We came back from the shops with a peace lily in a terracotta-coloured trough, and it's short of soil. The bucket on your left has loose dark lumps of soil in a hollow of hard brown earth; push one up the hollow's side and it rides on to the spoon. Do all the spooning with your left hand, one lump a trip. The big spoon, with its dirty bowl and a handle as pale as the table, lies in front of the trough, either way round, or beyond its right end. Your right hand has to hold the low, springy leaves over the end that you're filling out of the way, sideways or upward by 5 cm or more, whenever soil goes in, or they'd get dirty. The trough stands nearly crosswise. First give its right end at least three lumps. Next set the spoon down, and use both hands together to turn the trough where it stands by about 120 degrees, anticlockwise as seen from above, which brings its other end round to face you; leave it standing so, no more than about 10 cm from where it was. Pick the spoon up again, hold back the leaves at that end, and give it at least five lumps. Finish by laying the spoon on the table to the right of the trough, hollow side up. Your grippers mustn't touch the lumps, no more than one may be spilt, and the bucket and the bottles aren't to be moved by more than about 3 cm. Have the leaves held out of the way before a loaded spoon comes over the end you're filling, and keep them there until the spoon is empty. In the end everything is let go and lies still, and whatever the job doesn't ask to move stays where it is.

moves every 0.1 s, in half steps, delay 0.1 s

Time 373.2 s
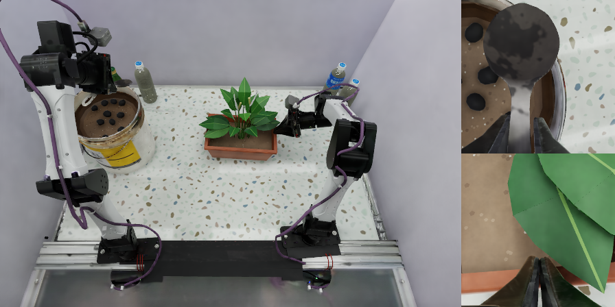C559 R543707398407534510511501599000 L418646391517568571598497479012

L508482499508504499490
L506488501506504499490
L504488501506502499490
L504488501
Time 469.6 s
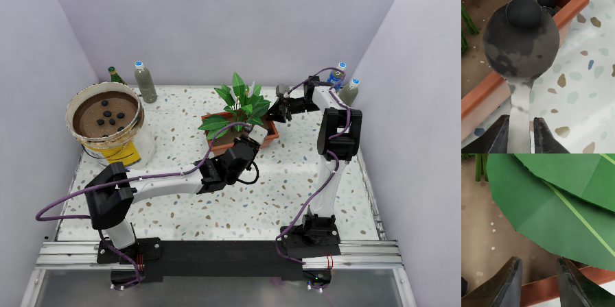C559 R537709417406533507502486599020 L522692372541533585587513453012

L489522567496472536490
L483528554493478539490
L483526542494484537490
L480530533493490541490
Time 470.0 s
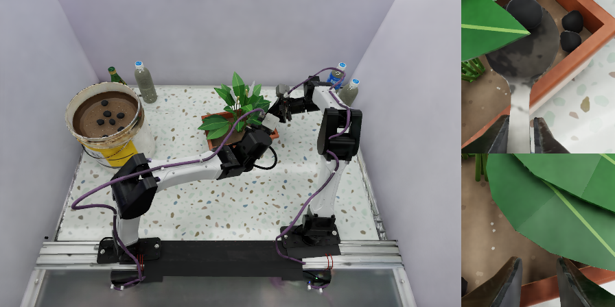C559 R537709417406533507502486599020 L526694382529539588589522461012

L473534526494494546490
L476530524494496546490
L474524520498496538490
L471522517497496540490
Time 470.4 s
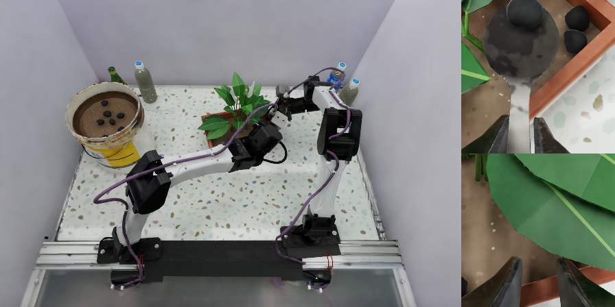C559 R537709417406533507502486599020 L528697385523546586585533460012

L471520517499498542490
L474516520500500545490
L473516518501500539490
L467512513502504545490
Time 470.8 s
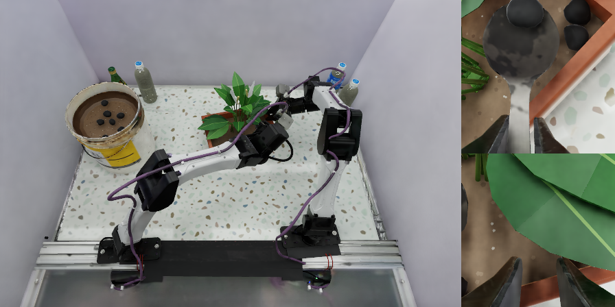C559 R537709417406533507502486599020 L529699387519550585579543457012

L464508508505506552490
L468498509510510559490
L470498507512514563490
L471500505511516565490
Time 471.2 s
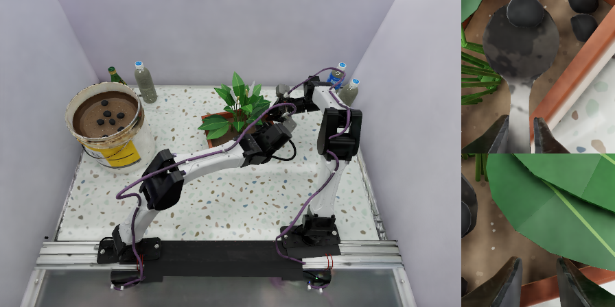C559 R537709417406533507502486599020 L528700388515552584568556453012

L471500505511516567490
L475498502513516567490
L477494502513516567490
L475494502513516567490
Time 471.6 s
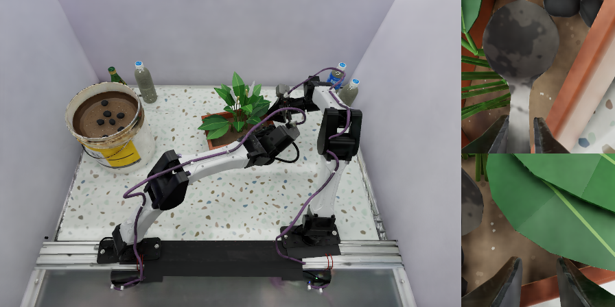C559 R537709417406533507502486599020 L527701389511552585547572450012

L475494502513516567490
L473494504513516569490
L475492504513516569490
L477492504513516565490
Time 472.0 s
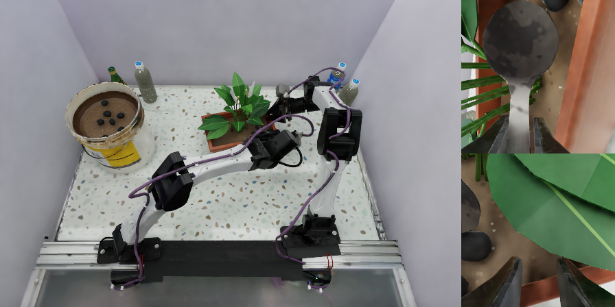C559 R537709417406533507502486599020 L527701389508551586523583449012

L477492502514514563490
L477492502510508548490
L477496502508504534490
L479500503508498524490
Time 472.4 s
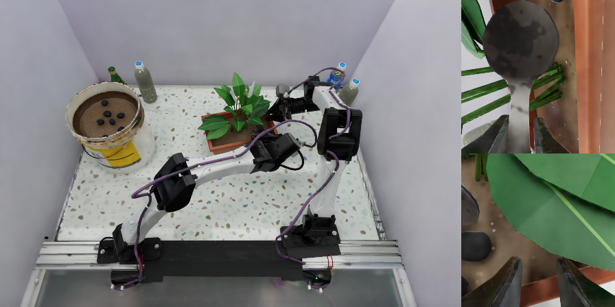C559 R537709417406533507502486599020 L527700389505549587500587451012

L479502503507496519490
L480502501508496515490
L480504501506494515490
L482506499504496513490
